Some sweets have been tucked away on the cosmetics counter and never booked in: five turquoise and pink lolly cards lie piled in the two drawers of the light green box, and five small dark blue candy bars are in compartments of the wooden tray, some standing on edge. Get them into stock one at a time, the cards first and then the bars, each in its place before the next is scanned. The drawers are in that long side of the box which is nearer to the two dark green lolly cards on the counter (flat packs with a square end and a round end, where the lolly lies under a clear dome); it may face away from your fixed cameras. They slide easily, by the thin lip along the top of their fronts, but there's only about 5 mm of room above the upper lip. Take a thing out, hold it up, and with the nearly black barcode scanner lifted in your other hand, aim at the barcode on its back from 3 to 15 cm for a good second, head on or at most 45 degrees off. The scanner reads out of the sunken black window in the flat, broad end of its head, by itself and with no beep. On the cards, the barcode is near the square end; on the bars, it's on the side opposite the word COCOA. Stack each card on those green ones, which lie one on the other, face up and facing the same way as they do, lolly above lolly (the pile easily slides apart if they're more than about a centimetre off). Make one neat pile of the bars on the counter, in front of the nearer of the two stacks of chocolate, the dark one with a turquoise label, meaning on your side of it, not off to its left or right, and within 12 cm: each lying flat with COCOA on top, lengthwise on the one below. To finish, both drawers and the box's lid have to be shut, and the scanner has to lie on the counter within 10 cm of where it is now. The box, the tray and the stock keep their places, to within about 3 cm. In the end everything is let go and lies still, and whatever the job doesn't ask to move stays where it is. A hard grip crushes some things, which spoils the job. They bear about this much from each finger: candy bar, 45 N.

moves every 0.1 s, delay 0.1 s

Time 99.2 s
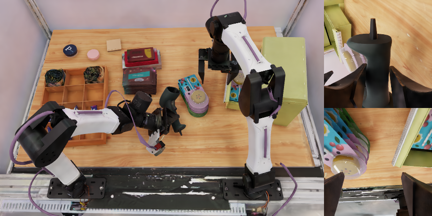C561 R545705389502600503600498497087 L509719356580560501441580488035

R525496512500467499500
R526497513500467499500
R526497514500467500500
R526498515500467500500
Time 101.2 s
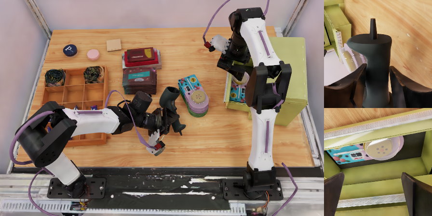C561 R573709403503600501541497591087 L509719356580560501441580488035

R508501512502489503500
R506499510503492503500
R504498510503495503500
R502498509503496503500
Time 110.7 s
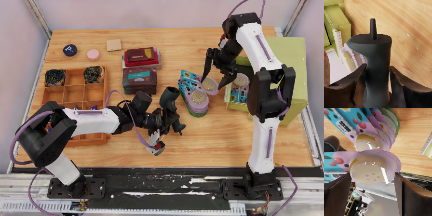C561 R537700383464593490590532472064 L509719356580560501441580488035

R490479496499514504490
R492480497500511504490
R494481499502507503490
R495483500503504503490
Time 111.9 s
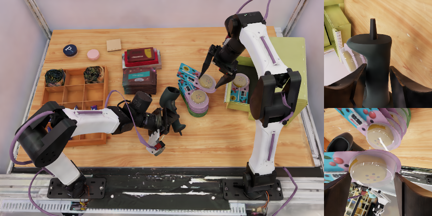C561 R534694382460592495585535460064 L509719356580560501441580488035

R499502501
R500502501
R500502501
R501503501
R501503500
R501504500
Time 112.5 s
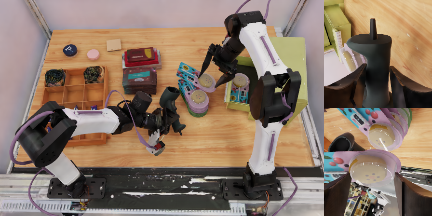C561 R534694382460591496585536461064 L509719356580560501441580488035

R500505500
R500504500
R501502500
hold
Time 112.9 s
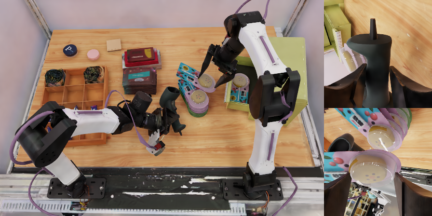C561 R534695383460592495585535460064 L509719356580560501441580488035

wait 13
R500501500499506497490
R500502499498512494490
R500502499498519491490
R499503497497524489490
R498499498499527488490
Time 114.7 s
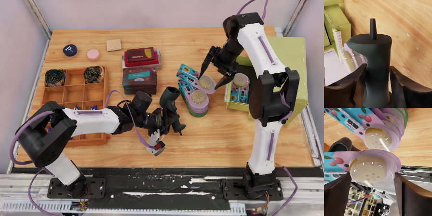C561 R534698381466594493582526449064 L509719356580560501441580488035

R497496500501528488490
R497497501502529487490
R497500501501530487490
R497504500501530486490
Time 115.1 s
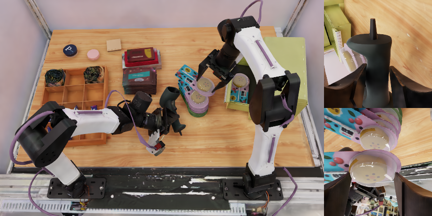C561 R532698380476597497571515431064 L509719356580560501441580488035

R497506500501531486490
R498506498501531486490
R497505498501531486490
R498507498502530486490
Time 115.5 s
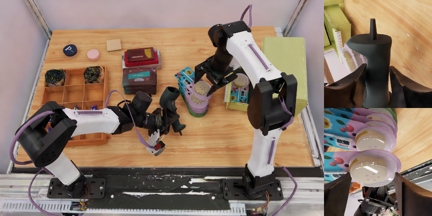C561 R530702379489599497554504416064 L509719356580560501441580488035

R498509498502529486490
R501514498502523489490
R503516501503517493490
R506512503504511496490
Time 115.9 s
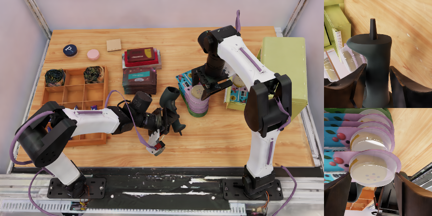C561 R528707377499600496537496407064 L509719356580560501441580488035

R505505505505507497490
R504498506506505498490
R504495506506504498490
R504501504505503499490
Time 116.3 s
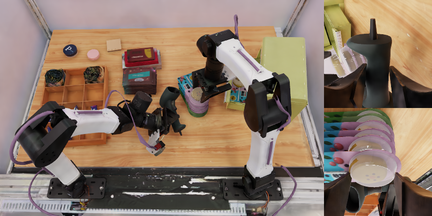C561 R528709378500600497533497406064 L509719356580560501441580488035

R504506503504503499490
R503506502504502499490
R503503503503502499490
R502499504504502499490
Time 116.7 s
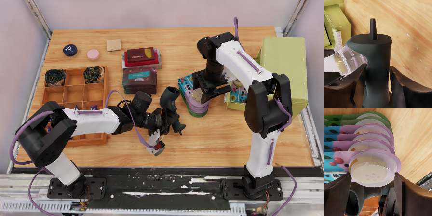C561 R529711378500600497532497405064 L509719356580560501441580488035

R503498503503502499490
R503498502503502499490
R503498501503502499490
R503498501502502499524
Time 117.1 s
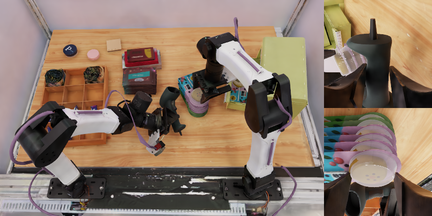C561 R529711378501600499531498405064 L509719356580560501441580488035

R502498501502501499524
R501499501501501500521
hold
hold
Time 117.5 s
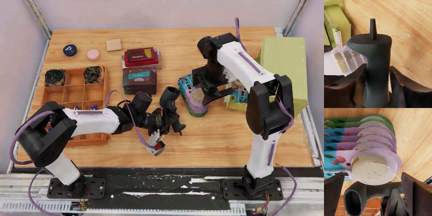C561 R530710379501600501530500405087 L509719356580560501441580488035

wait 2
R500488500
R500476499500499500500
R502472502501491500500
R505472504501484500500
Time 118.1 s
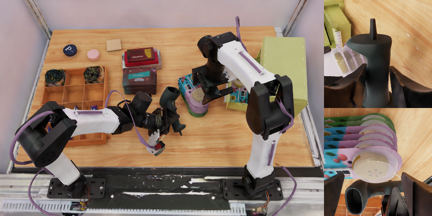C561 R529707380500600503531503405087 L509719356580560501441580488035

R509483502500476499500
R512492501498471499500
R514499503498469498500
R514503506498467498500
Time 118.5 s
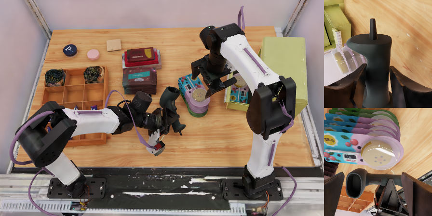C561 R531700381499600507550506414087 L509719356580560501441580488035

R513505507498466498500
R512507508497466498500
R513506509498466499500
R513505510498466499500
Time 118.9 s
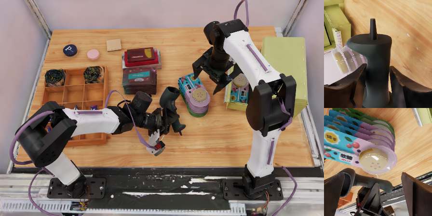C561 R535700383499600508572506431087 L509719356580560501441580488035

R513505510498466499500
R512505510498465500500
R512506510497465500500
R513506510497465500500
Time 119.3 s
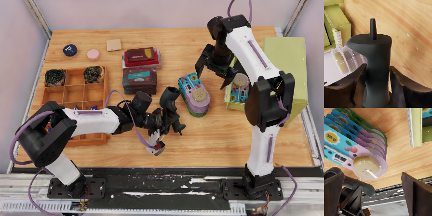C561 R539700386499600509589505455087 L509719356580560501441580488035

R513506511497466501500
R513507511498466501500
R514507511498466501500
R514507511498465502500
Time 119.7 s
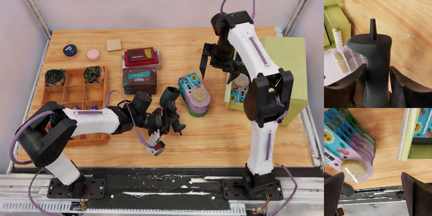C561 R544700388498600509598503482087 L509719356580560501441580488035

R514508512498465502500
R515509513498465502500
R515509512498465502500
R515510513498465502500
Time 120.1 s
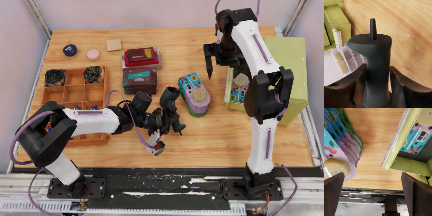C561 R550701392497600509599502511087 L509719356580560501441580488035

R515510513499465502500
R515510514499465503500
R516511514499465503500
R516511515499466503500
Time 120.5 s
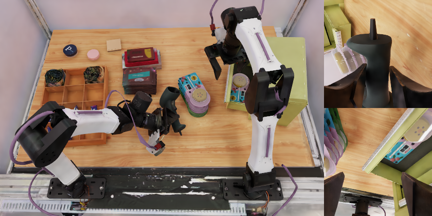C561 R556702395495599509592501540087 L509719356580560501441580488035

R516513514499466503500
R516513514499465503500
R516514514499465503500
R516513515500465503500
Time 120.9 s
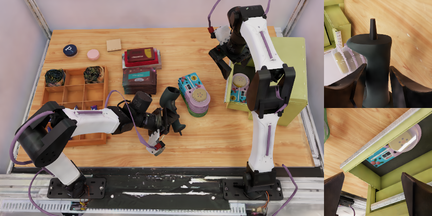C561 R563703398493599508577500564087 L509719356580560501441580488035

R516514515500465503500
R515514514500466504500
R509513512499473504500
R507513511499476504500
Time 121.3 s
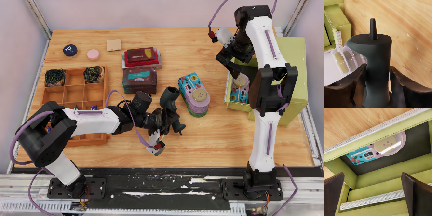C561 R570705401492599507556498583087 L509719356580560501441580488035

R504512510499478504500
R504512509499479505500
R503511508499482505500
R503512508499484505500
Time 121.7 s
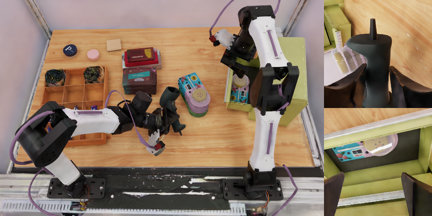C561 R574706404491599507542497591087 L509719356580560501441580488035

R502512508499484505500
R501513508499484505500
R501513508498485505500
R499512506498489505500
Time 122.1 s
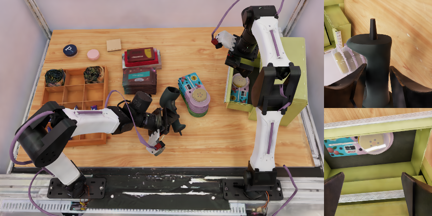C561 R576706405491599507530496595087 L509719356580560501441580488035

R497512505498492505500
R495511503497495505500
R494510502497496505500
R494510501497497505500
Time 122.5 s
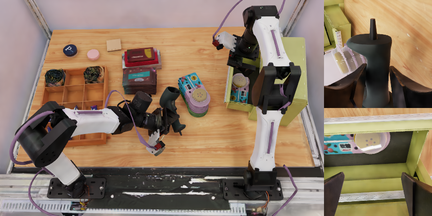C561 R577707406491599507526495596087 L509719356580560501441580488035

R494510502497497505500
R495509501497498505500
R497507501498499503500
R499502499
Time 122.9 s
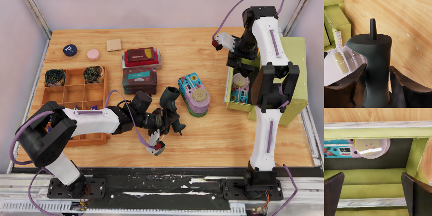C561 R576710407487599504524499597087 L509719356580560501441580488035

R499498499
R500498499
R500498499
R500498500
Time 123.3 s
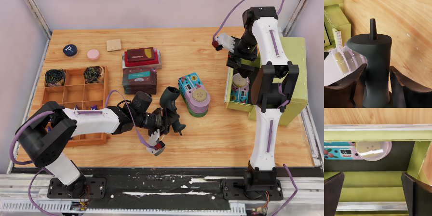C561 R575710407486599504524500597087 L509719356580560501441580488035

R500498500
R501498500
R500498500
R500498500
R500498500
R502510498500500497500
R504521496499501494500
R504530496499501494500
R505526504503501495500
R503518510506501496500
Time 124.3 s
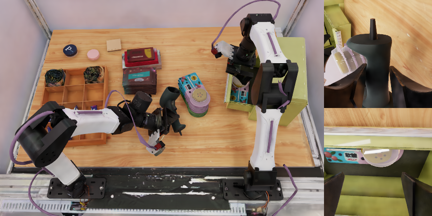C561 R577720402488599496524507597087 L509719356580560501441580488035

R501511512508501497500
R501505511507501497500
R501503509506501498500
R500501508506501498500
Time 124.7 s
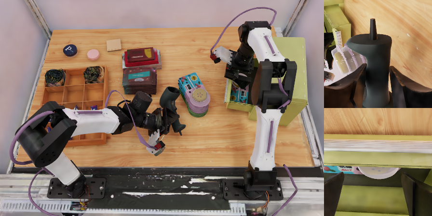C561 R577725404489599498524504597087 L509719356580560501441580488035

R500503505505501498500
R500504504504501498500
R500502505504501498500
R500501506504501498500
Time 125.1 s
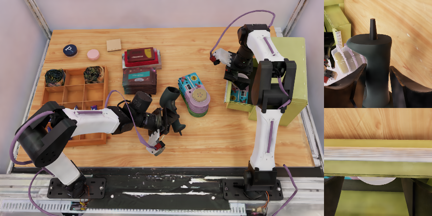C561 R577728404489599499524504597087 L509719356580560501441580488035

R500500505504501498500
R500499503503501498500
R500498503503501498500
R500496503503501498500
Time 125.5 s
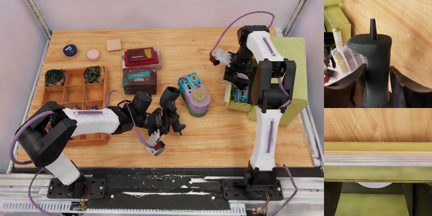C561 R577729405489599500524503597087 L509719356580560501441580488035

R500496503503501498500
R500496502502501498500
R500496502502500498500
R500495502
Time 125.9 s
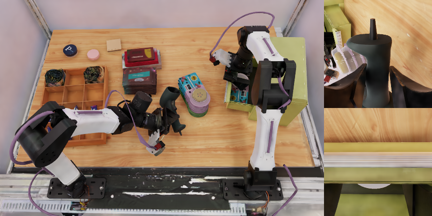C561 R577729405490600501525502597087 L509719356580560501441580488035

R499496502
R500497501
R500500500
hold
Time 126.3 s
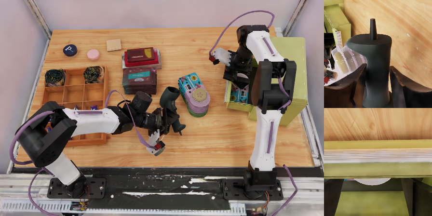C561 R577727405491600503525500597087 L509719356580560501441580488035

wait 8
R500502499
R500503499
R500503499
R500504499
R500503500
R500503500
R500503500
R500503500
R500503500500500500462
R500503500500500500462
R500502500500500500473
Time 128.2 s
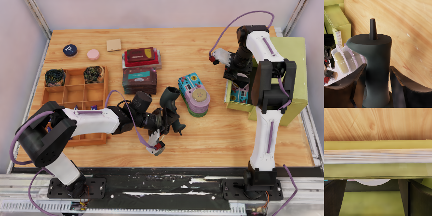C561 R577728405491600503525500597062 L509719356580560501441580488035

R500501500500500500488
R500501500500500500488
R500501500500500500488
R502499499
R505496499
R504482499
R504469498
R502455499
R502446499
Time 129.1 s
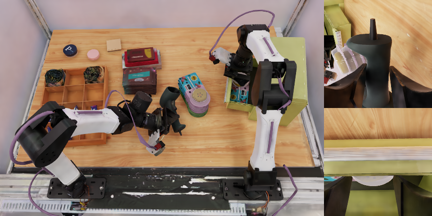C561 R577724406491600504525498597062 L509719356580560501441580488035

R500443496501500500490
R498446491501500500490
R489459489499506505490
R481469489498512510490
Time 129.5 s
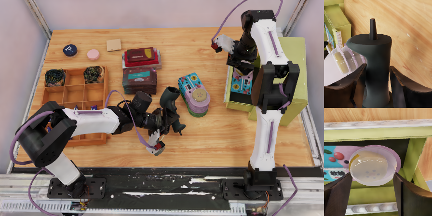C561 R577709408491599509525494597062 L509719356580560501441580488035

R474478491498518514490
R469488492497521517490
R468492490495524518490
R469491491495526518490
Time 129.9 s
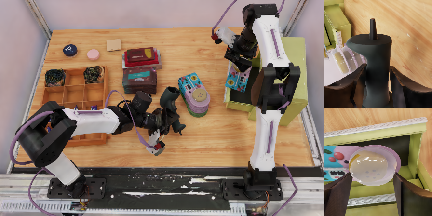C561 R571705407482598510541498591062 L509719356580560501441580488035

R472486488494528516490
R474482487494529514490
R476477484494529511490
R477473481494530508490
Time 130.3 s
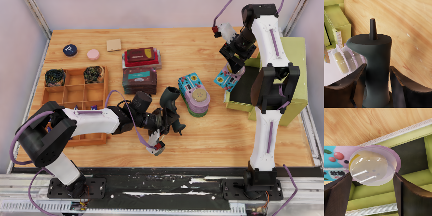C561 R565705404475596510563509577062 L509719356580560501441580488035

R476471478493530506490
R476471476492530506490
R475477475490530505490
R476482474488530505490
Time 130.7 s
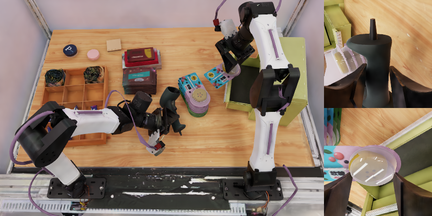C561 R559700400474596511581515557062 L509719356580560501441580488035

R474487474487530505490
R473488474487530505490
R473488475488530505490
R472486476488530506490
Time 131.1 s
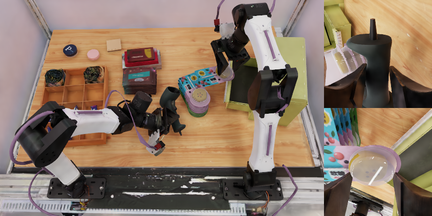C561 R551700394474596505592523531062 L509719356580560501441580488035

R472484478489530506490
R472484481490529506490
R478485486493522506490
R480486488494520506490
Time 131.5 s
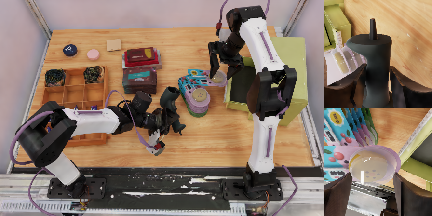C561 R544699388473596500596527504062 L509719356580560501441580488035

R482486490496518505490
R482486490496518505490
R483485492497514505490
R484485494498513505490
